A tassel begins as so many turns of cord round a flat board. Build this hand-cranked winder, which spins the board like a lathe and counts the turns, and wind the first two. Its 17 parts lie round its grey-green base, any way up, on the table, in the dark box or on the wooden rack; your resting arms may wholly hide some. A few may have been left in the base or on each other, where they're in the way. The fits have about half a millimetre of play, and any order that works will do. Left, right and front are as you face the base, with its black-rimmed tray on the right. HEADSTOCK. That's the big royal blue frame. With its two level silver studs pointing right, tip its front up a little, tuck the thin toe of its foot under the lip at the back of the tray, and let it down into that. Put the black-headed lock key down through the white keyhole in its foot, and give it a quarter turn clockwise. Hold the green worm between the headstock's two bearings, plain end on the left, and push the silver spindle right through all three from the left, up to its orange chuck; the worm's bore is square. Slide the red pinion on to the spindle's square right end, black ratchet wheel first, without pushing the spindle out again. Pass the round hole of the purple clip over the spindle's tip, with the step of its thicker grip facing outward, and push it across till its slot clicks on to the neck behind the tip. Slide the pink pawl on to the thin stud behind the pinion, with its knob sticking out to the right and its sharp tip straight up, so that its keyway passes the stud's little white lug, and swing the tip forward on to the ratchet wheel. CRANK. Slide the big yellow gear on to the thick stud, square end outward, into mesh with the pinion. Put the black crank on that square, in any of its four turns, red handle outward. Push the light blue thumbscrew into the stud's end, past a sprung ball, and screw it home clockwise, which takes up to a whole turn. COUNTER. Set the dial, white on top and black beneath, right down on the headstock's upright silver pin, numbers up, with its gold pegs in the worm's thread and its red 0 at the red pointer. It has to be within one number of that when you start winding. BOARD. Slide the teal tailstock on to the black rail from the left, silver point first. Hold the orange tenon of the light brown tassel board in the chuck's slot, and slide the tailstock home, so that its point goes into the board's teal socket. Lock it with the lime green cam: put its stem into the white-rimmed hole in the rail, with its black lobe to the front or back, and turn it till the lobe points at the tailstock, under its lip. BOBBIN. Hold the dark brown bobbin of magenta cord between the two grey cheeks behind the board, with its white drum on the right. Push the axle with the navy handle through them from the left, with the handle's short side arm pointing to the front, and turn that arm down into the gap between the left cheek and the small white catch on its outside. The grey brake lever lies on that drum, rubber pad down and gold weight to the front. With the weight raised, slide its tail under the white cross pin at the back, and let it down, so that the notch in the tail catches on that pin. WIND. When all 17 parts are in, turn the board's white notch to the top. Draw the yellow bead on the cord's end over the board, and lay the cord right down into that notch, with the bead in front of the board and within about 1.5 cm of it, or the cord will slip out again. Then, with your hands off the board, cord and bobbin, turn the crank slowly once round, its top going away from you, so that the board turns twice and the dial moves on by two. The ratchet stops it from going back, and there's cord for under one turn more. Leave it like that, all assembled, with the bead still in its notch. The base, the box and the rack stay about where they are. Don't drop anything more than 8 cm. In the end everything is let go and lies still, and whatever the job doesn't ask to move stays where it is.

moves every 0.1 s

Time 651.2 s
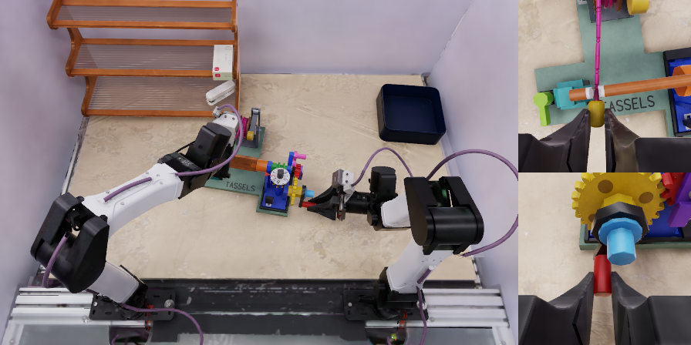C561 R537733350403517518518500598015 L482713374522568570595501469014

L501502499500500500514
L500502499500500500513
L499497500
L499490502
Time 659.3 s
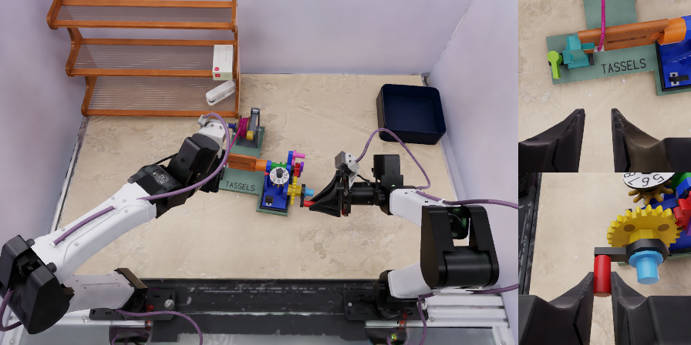C561 R536719345402518509515530594015 L477701358523568570595500469027

R506478553534502497490
R507479553534503496490
R507479552534503496490
R506479551535503495490
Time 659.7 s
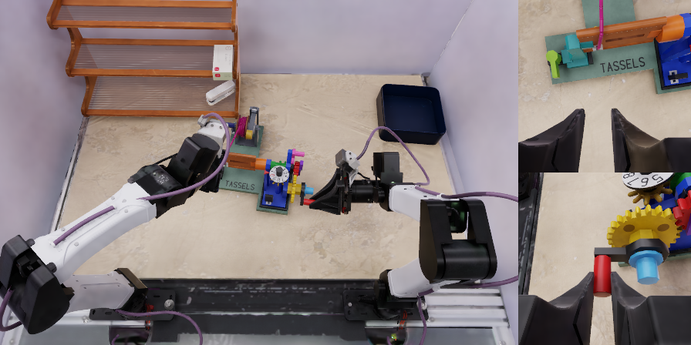C561 R536719346402517509514531594015 L477701358523568570595500469027

R506479550535504495490
R506479549534504495490
R507479549534504495490
R507479549534504495490
R506479549534504495490
R506479549534504495490
R506479548534504495490
R507479549534504495490
R507479549534504495490
R506479549534504495490
R506479548534504495490
R500500500500500500490
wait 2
R501500502
R500496499519503497490
R499491496537505495490
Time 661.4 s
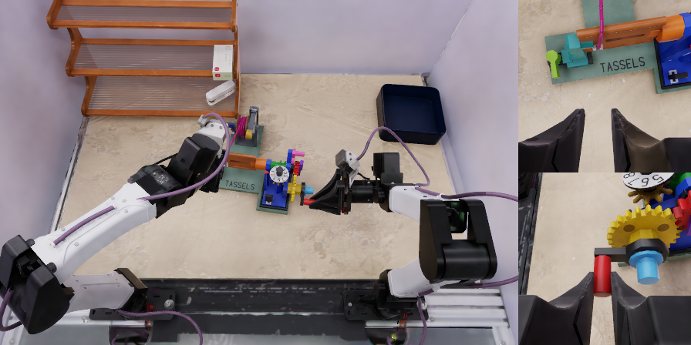C561 R536720346402517511515525596015 L477701358523568570595500469027

R500490498535505495490
R499486502524503497490
R500488503507501501490
R501491502
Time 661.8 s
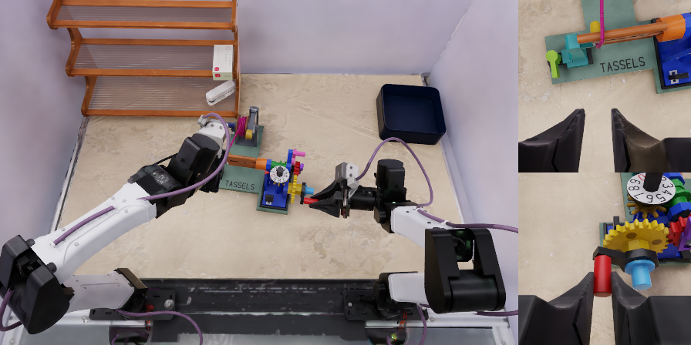C561 R536718346403519518518500598015 L477701358523568570595500469027

R501489504
R501488505
R501486507
R501485508
R502484510
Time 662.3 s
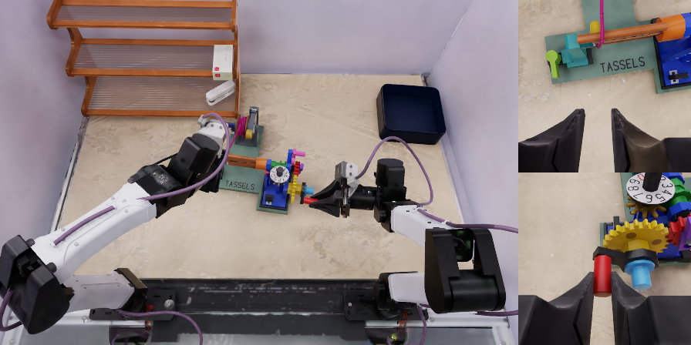C561 R536718346403519518518502598015 L477701358523568570595500469027

R501483511503499502490
R502482513504499502490
R502481515506500502490
R502481515507500502490
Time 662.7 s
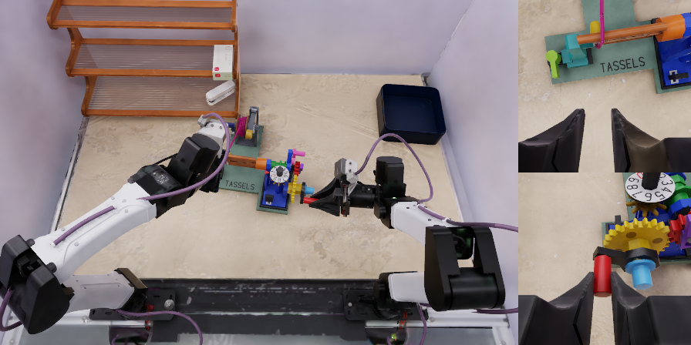C561 R536718346404520517518506598015 L477701358523568570595500469027

R502481515509500502490
R502481515509500502490
R502481515509500502490
R502481515509500502490
R502481515510500502490
